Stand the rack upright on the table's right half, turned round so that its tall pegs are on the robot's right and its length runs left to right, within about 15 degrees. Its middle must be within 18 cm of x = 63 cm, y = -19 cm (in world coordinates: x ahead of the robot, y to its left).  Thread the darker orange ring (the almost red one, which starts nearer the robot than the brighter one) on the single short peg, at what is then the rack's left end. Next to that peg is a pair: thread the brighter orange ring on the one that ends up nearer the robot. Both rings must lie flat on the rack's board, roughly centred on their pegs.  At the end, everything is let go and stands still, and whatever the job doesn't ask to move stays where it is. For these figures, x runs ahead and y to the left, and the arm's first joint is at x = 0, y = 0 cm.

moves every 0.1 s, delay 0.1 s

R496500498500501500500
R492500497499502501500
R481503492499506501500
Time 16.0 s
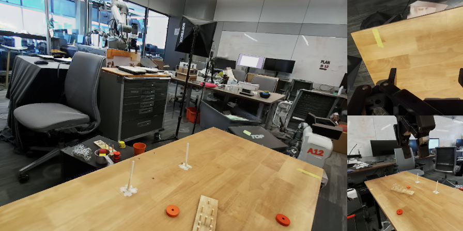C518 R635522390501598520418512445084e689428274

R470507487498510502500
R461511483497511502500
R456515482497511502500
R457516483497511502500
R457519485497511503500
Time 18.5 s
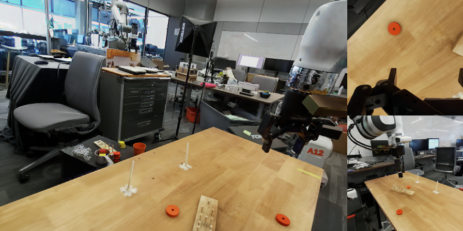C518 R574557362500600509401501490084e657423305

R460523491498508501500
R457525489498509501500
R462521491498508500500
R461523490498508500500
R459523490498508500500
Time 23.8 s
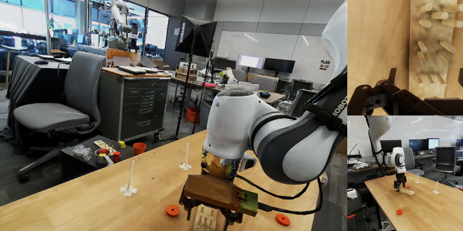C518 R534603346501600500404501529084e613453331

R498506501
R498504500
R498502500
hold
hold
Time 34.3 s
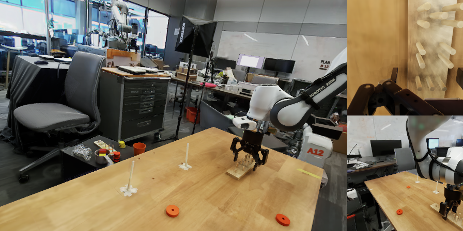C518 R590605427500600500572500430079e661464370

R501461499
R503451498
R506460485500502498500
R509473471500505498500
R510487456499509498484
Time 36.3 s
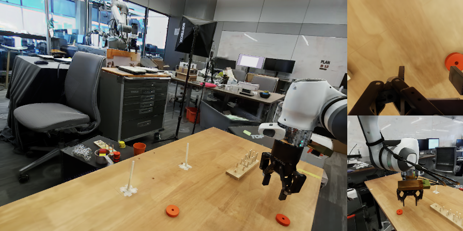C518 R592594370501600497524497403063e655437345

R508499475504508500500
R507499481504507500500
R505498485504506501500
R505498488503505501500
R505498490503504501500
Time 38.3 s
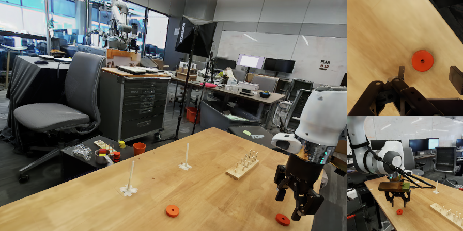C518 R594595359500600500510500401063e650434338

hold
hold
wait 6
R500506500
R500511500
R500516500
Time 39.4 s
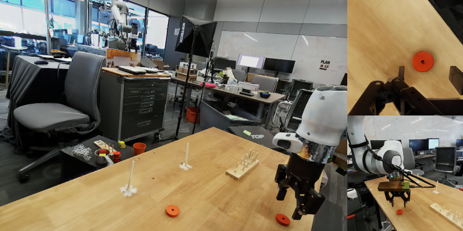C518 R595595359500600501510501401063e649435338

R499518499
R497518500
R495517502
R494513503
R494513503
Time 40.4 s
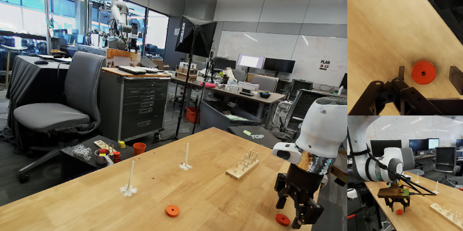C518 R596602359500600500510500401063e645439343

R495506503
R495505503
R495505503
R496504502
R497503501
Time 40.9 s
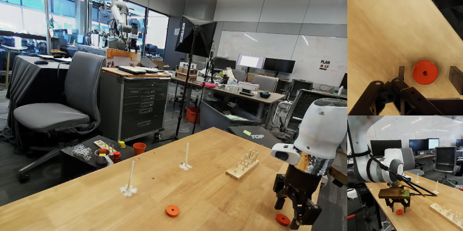C518 R595603359500600500510500401063e644440343

R498502501
hold
hold
hold
hold
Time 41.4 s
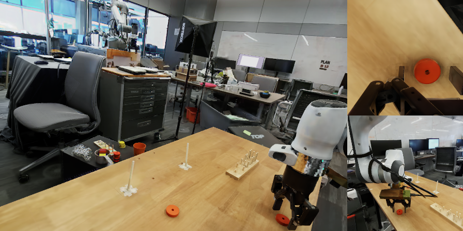C518 R595604359500600500510500401063e644441344

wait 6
R501499500500500500460
R501499500500500500460
R501499500500500500460
R501499500500500500460
R501499500500500500460
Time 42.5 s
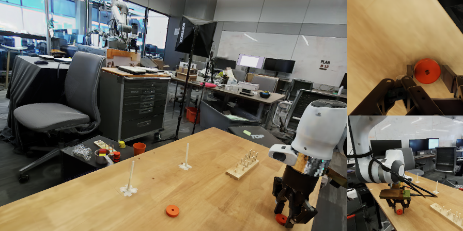C518 R595604360500600500510500401036e644441344

R501499499500500500464
R501499499500500500464
R501499499500500500464
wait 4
R501489500
R500479502
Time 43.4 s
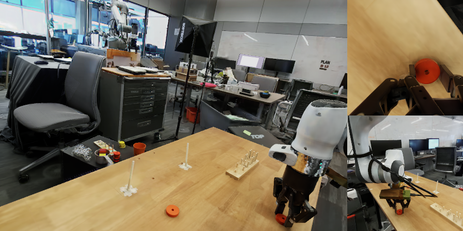C518 R595604359500600500510500401036e645440344

R496473514
R495470527
R495474531
R491483536
R487492540
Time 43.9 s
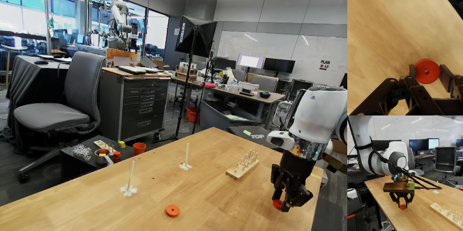C518 R592594369499600502509502400036e650436342

R482499544
R483503535497499499490
R480507535496499500490
R478509536496499500490
R476510542496499500490
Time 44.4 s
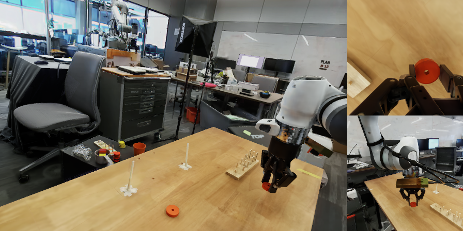C518 R589592382500600504509504400036e651438344

R479510535496499500490
R479511536496499500490
R479512538495499500490
R479512541495499500490
R481513537496499501490
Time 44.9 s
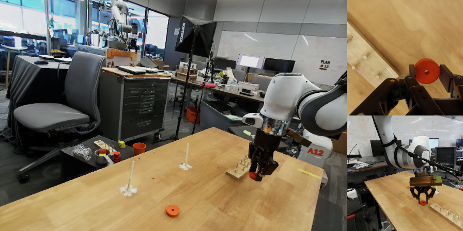C518 R582592397501600504510503401036e651443351

R482513533496499501490
R485514528496499501490
R487513525496499500490
R488512522496499500490
R489511518496500500490
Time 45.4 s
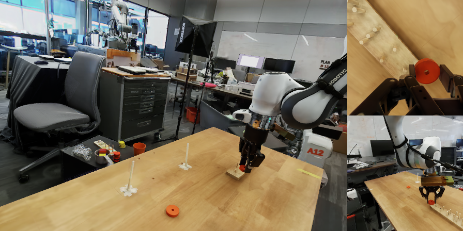C518 R579593407500600503510503401036e650448356

R490511515496500500490
R491511513496499500490
R492510511496499500490
R493510508496499500490
R493510508496499500490
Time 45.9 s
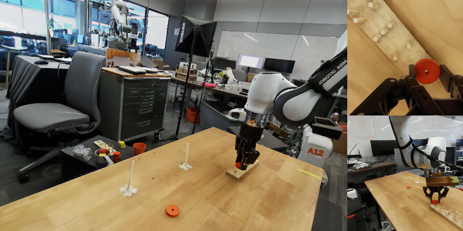C518 R577594410500600503510503401036e649451358

R493510508497499500490
R493510507497499500490
R494510505497499500490
R495509503497499499490
R496509502497499499490
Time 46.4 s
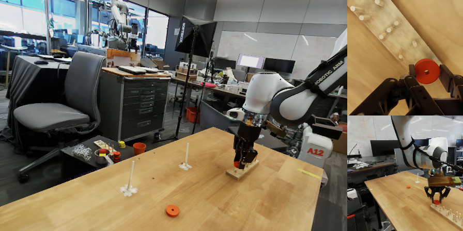C518 R576594412500600503510503401036e649452360

R496509502497499499490
R496508502497499499490
R496508502
R497506501
R498503501
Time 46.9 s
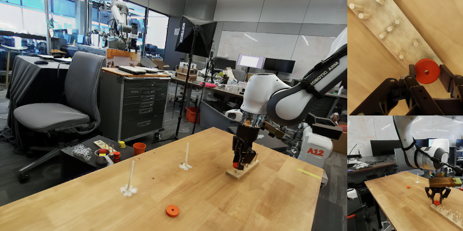C518 R575596412500600500511500401036e648454361

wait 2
R501498500
R501498499
R501498499
R501498499
R501498499
R501498499
R501498499
R501498499
R500500499
R500501499
R500502499
R500502500
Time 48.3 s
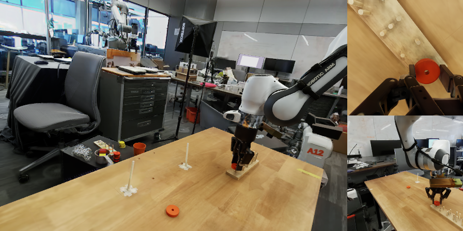C518 R575596412500600500511500401036e648455361

R501504500
R501505500
R500506500
R500507500
R499508500
R499509500
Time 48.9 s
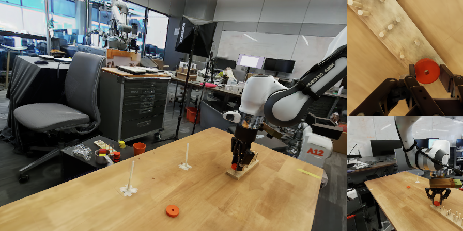C518 R575597412501600500511500401036e647455361

R499510500
R498511500
R498510501
R497509501
R497507502
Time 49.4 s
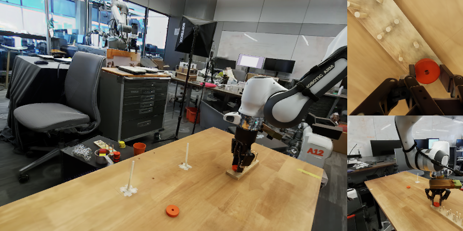C518 R576598412502600500511499401036e647455361

R496507502
R496507502
R496507502
R496506503
R496506503
R497506502
R498505501
R499502502
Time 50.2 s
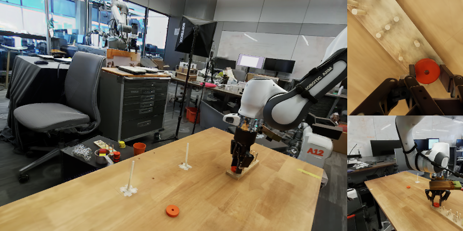C518 R575600412500600499511499401036e647456362

R500497502
R500495502
R501496500
R501497499
R501497499
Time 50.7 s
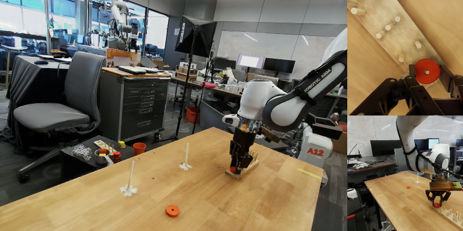C518 R574600413500600500511500401036e646457363

R501497499
R502497499
R502497499
R502497498
R502500498
R502503498
R502504498
R502504498
R502504498499500500514
R502504498499500500513
R502504498499500500513
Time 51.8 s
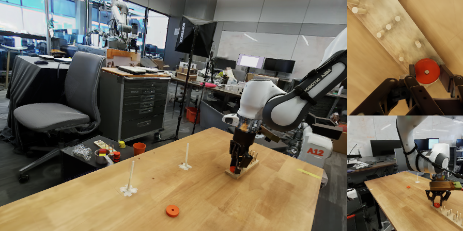C518 R574600413500600500511500401045e646457363

R502504498499500500509
R502504498
R501503498
R501502499
hold
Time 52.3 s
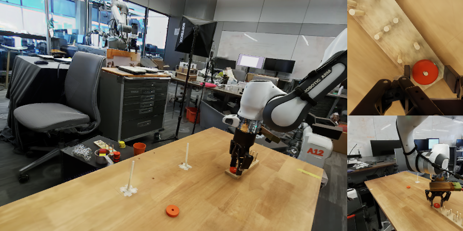C518 R575601412501600500511500401049e646457363

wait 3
R499491500
R499483500
R498474499
R497466498
R490471487
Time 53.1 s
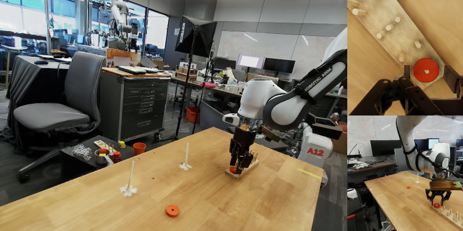C518 R574598413500600500510500400049e646456362

R483478477499500499500
R475487467499500499514
R470492462499502499514
R466494461499502499512
R476493472
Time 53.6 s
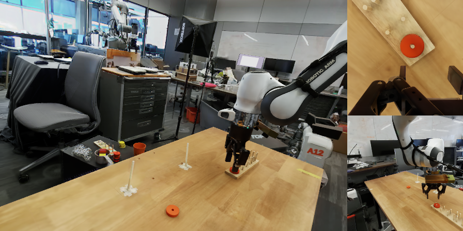C518 R565594404499600500510500401063e643454359

R476493473
R475493473500503499500
R471493470500504499500
R476493475500503499500
R473493475
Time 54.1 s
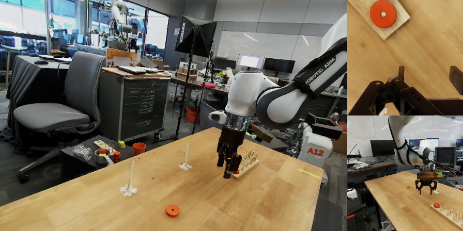C518 R555594393499600500509500400063e638454356

R471493475500503499500
R466493473500503499500
R473494479500503498500
R471496477500503498500
R469497476500503499500
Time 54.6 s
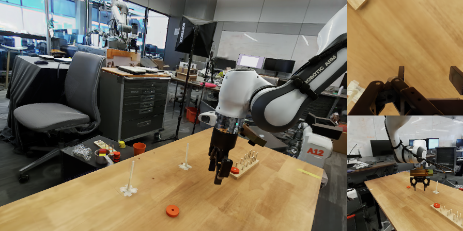C518 R545593384499600500508500400063e632454352

R465499473500503499500
R472500479499503499500
R470501479499503499500
R468502478499503499500
R463503475500503499500
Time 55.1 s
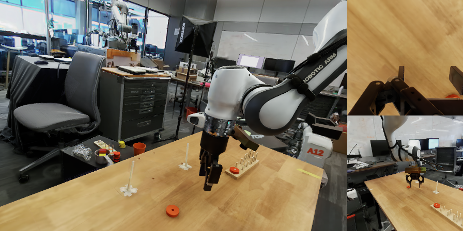C518 R535592374499600500506500400063e626455349

R470503480500503499500
R469503478500503498500
R470504480500503498500
R469504480500503499500
R471504482499503499500
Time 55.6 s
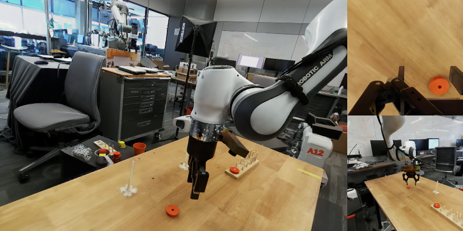C518 R524593364499600500505500400063e620458346

R479503488499503499500
R482503491500503499500
R484503494
R485503493
R486503493
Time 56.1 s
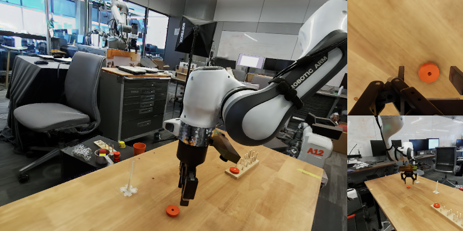C518 R519594359499600500504500400063e616461344

R487502494
R488502495
R488502495
R490502496
R490502497
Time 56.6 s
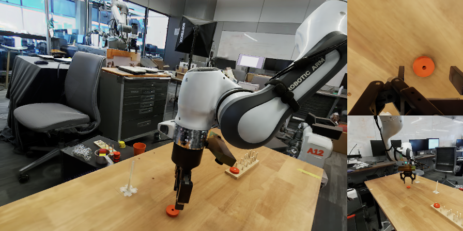C518 R515595356499600500503500400063e614463343

R492502498
R494501500
R495501500
R496500501
R496500501
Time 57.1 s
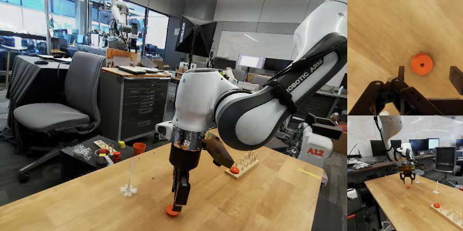C518 R515595356499600500503500400063e613464343

R496500500
R496500500
R497500499
hold
hold
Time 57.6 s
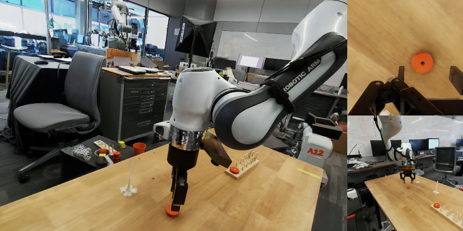C518 R514595356500600500502500400063e612464342

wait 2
R501505500
R500510500
R500514500
R499516501
R497515501
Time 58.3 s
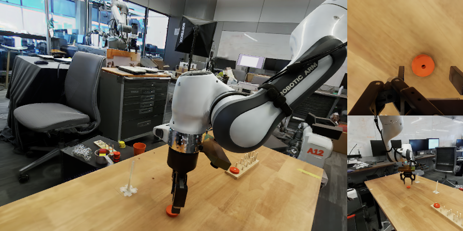C518 R515599356502600500501500400063e611466342

R496513501
R495508501
R495508501
R495508501
R495509501
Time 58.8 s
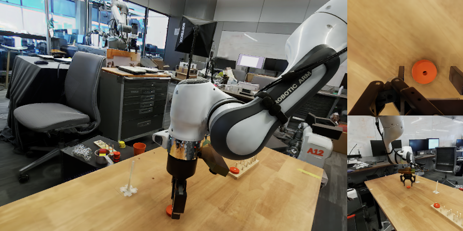C518 R515602356502600499501499400063e610468343

R495508502
R495506502
R495503502
R495501502
R495501502
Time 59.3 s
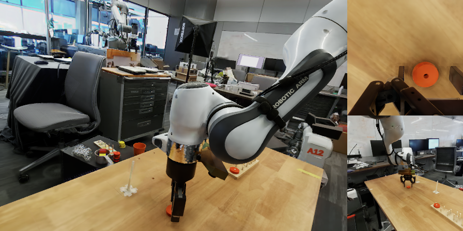C518 R515604356502600499501499400063e610469343

R496501501
R498501501
hold
hold
hold
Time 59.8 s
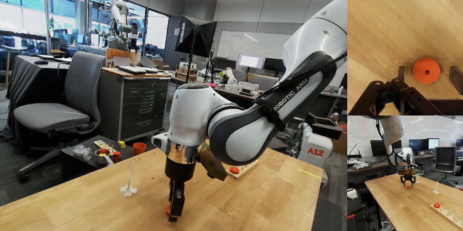C518 R513604356500600500502500400063e610470343

R501500500500501499460
R501500500500501499460
R501500500500500499460
R501499500499500500460
R501499500499500500460
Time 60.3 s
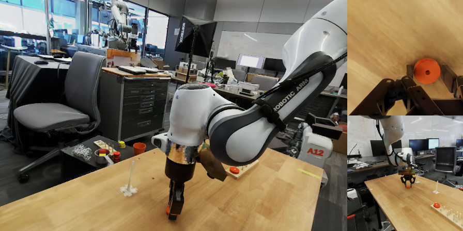C518 R513604356500600500502500400036e609470343

R501500500499500500464
R501500500499500500464
R501500500499500500464
hold
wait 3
R501488499
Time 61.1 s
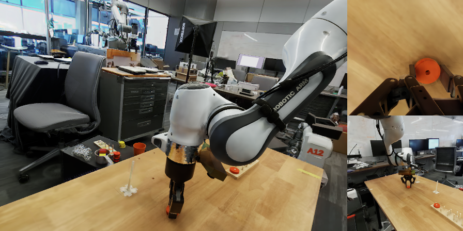C518 R514604357500600500501500400036e610469343

R501477499
R509466504
R517457510
R531464518
R541475522
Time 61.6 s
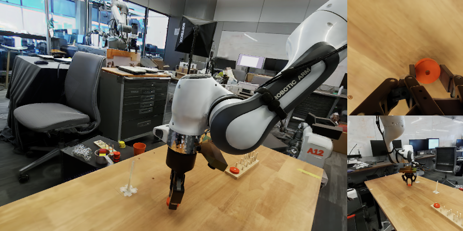C518 R514596361498600500500500400036e613466344

R546486521
R547492520
R544493520
R543493520
R533492514
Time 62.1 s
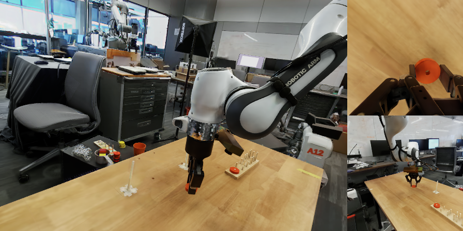C518 R529595373501600500500500400036e621460348

R533491514
R534491516
R538491519
R532491515
R533492517501499501490
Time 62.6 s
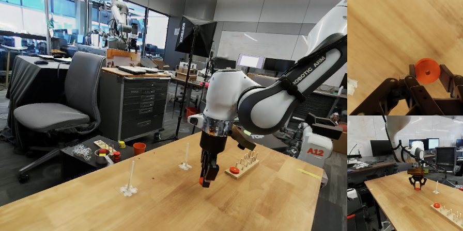C518 R542595383501600499500499400036e628456351

R534492518
R538492521
R531492517
R533492518
R534493519
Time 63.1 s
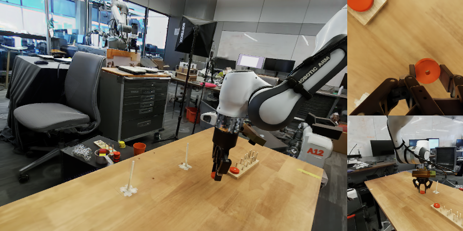C518 R552594392501600499500499400036e634454354

R538493522
R531493517
R532493518
R533493519
R536494522
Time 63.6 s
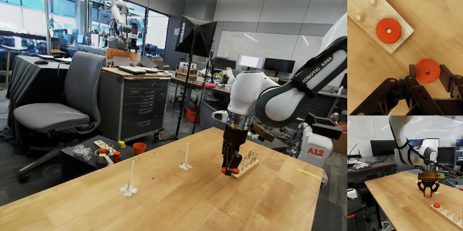C518 R564594402501600499500499400036e640453356

R530494517
R531495518
R529495517
R528495516
R526495515
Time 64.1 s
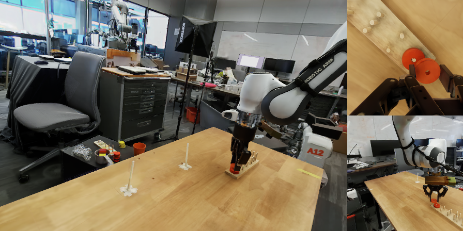C518 R574595411501600499500499400036e644452358

R519495509
R516495506
R513495504
R512496503501499501490
R511496503
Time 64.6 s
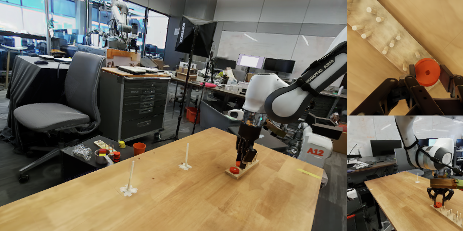C518 R580595415501600499500499400036e647452359

R510496503
R510496503
R509496502
R507497501
R506497500
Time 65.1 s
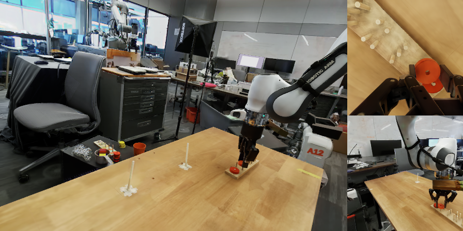C518 R583595418501600499499499400036e649452360

R504497499
R503497498
R502497498
R502497497
R502497497
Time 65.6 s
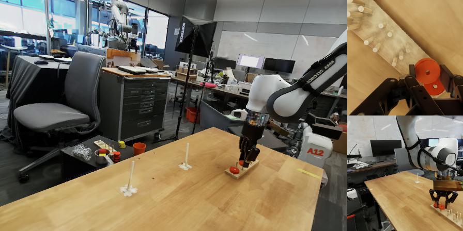C518 R583596418500600499500499400036e649452360

R502496497
R503496498
R502495499
R501496499
R500498499
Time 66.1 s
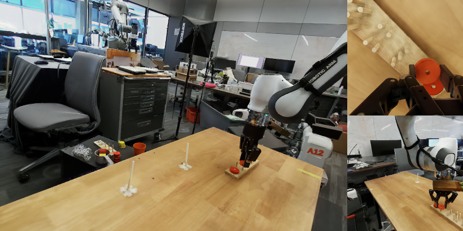C518 R584595417500600500501500400036e649452359

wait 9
R498501502
R497501503
R498502503
R498502503
R498504503
R498506503
R498507503
R498508503
R498509503
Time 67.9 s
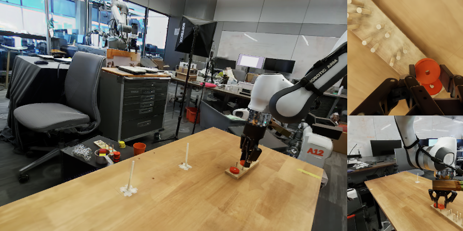C518 R584595417500600500501500400036e649451359

R498510504
R497510504
R497510504
R497508505
R497506505
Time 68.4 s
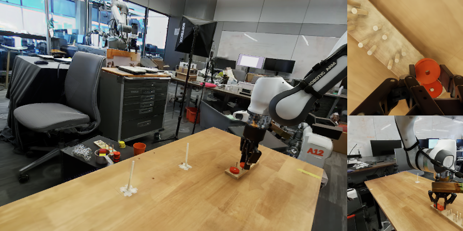C518 R584597416500600500501500400036e648452359

R497506505
R497506505
R497506505
R497506505
R497506505
R498506504
R499505502
R500502502
